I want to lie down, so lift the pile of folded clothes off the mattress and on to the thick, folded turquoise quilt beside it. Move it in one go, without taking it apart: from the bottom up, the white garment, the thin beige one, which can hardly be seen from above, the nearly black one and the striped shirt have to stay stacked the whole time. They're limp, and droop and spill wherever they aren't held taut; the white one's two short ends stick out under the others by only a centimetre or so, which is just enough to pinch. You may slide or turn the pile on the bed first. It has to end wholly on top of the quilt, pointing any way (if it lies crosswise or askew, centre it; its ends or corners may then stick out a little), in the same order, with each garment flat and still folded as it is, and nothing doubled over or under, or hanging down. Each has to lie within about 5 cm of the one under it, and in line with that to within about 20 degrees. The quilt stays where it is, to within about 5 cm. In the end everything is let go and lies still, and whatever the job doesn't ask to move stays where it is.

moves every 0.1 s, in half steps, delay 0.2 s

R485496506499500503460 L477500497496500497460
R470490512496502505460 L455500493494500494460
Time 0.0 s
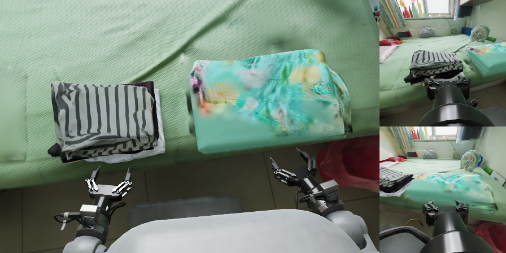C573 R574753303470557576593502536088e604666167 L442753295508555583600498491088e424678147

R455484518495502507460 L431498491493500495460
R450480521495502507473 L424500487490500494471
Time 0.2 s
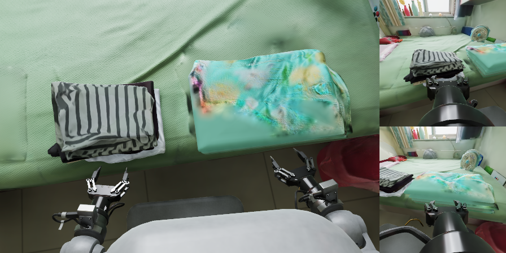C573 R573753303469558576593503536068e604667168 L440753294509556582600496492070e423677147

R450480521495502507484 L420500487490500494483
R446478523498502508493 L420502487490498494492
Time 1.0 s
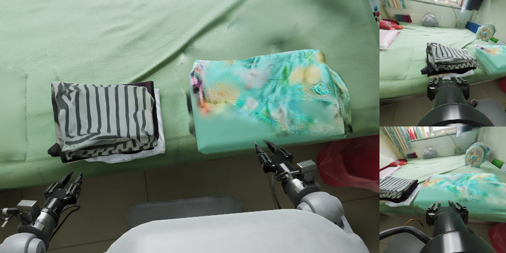C573 R554748310466561572594515532031e600677173 L412753290517565574598483493032e409670148

R467488514498500505500e518508529 L445504496494500497500e448472518
R455492514494500506500 L437504494489500492500
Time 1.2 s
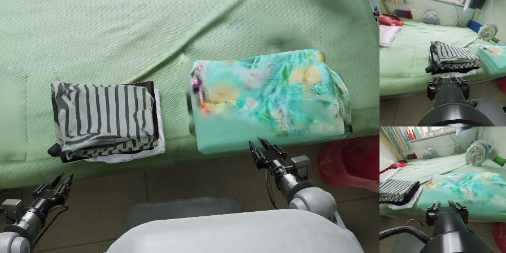C573 R549746313466561571594518530031e600680176 L404753289518567572598480494032e404668150

R443488518493502508500 L419504495487498493500
R434490521494502510500e493536541 L420502513489498492500
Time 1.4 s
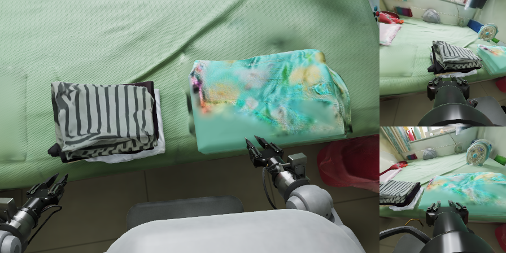C573 R545746313465563570594520529031e600682179 L399754288521569569597477495032e400665152

R429496521495504512500e498534549 L424504524487500489500e418470559
R433498519494502510500 L427502529488500491500e412458567
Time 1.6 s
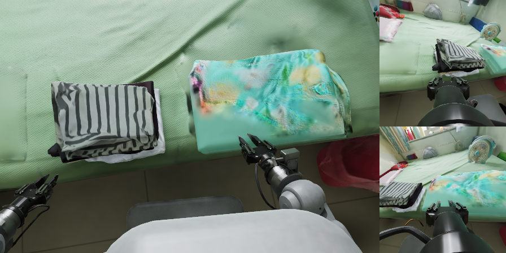C573 R539745315464563569593524527031e599686182 L392755288523571566596473496032e394664156

R433506515491502509500 L440506531484500493500
R430510514492504511500e481538545 L454510537483500489500
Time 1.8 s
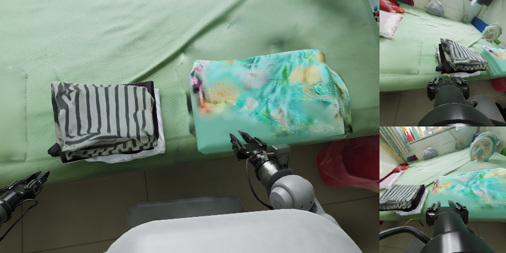C573 R532745317462563568592528526031e597690186 L385754292525573564595469497032e386661162

R426514511491504512500e489532550 L457504549486500487500e429464590
R431520511491502509500 L460504556486498487500e426454601
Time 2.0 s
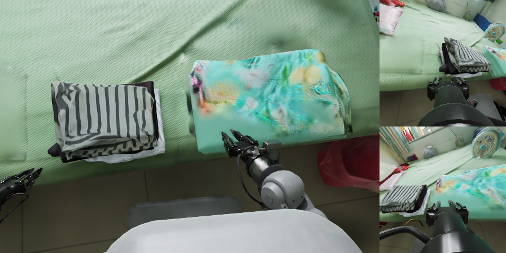C573 R525746319461563567592533523031e595694190 L381755295529576559594465499032e379658170

R428524510492502511500 L465512556483500491500
R429530505491504512500e477528540 L468512561483500491500
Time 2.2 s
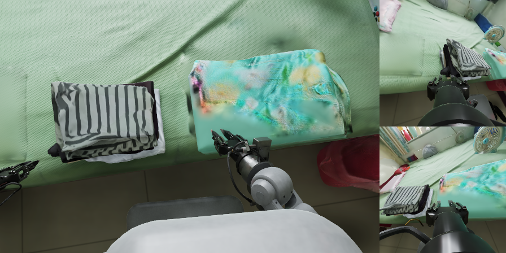C573 R520747319459564565591535522031e593696194 L378755300532576557592461501032e374656177

R459520505492502507500e509510541 L478506539492500493500e467472573
R462520505494500506500 L482506542491498491500e476484573
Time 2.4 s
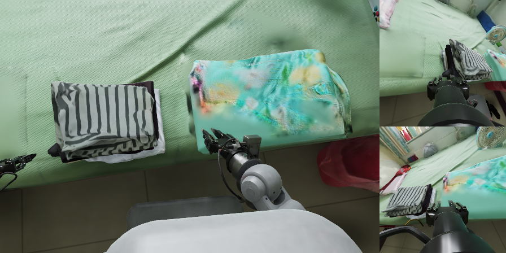C573 R511751320457564563589542518031e590700198 L375757306536579550590457504032e368653188

R450528509491504509500 L485518543483500489500
R432536506489506513500e477522540 L480512566483500486500
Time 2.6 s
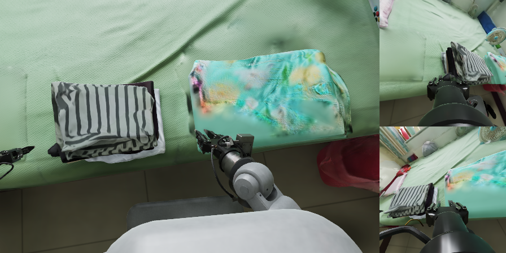C573 R508752321456565562589543518031e588702201 L374757310538579548589454506032e366652197

R438542507493504508500e489516550 L480514566489500492500e485482613
R444546511 L481528561492498498500e495496599
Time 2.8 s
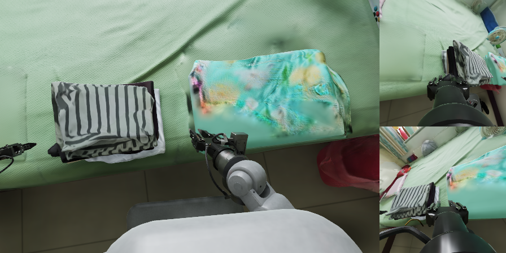C573 R502755321455565561587547515031e586704203 L374758314541579545587451507032e364652203

R457538505 L484524550e502504574
R467536507 L502526536
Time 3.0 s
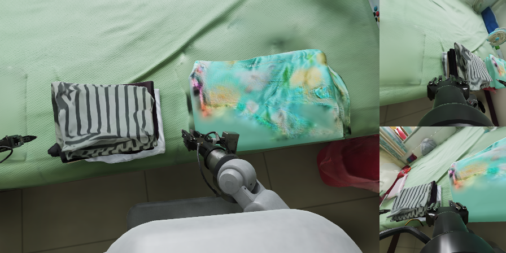C573 R496759322454565561586549513031e585705208 L373760320543580542585449509032e363651213

R474536510e499506535 L510532522
R477536508e503504537 L515534519
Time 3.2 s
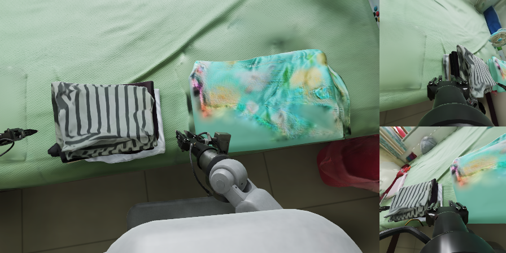C573 R492762323454565560586549513031e582707210 L372763324543580542585449510032e364652219

R485530506 L511528515
R487522505 L504520511e503502526
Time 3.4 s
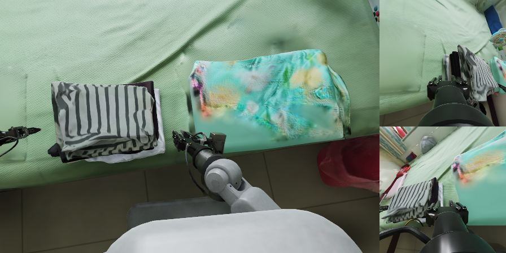C573 R489767324454565560586549513031e582708213 L375767327543580542585449510032e365655222

R487516505 L505518509e500496525
R490512506 L503516505
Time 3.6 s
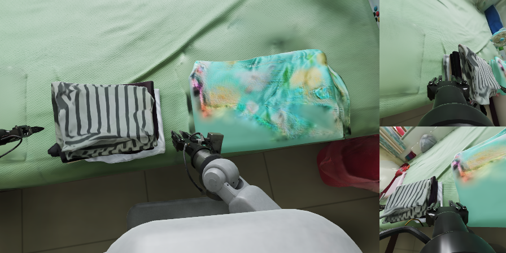C573 R488769324454565560586549513031e581708215 L375768328543580542585449510032e365656223

R490514503e504500519 L503514505
R489512504e504500520 L506514506
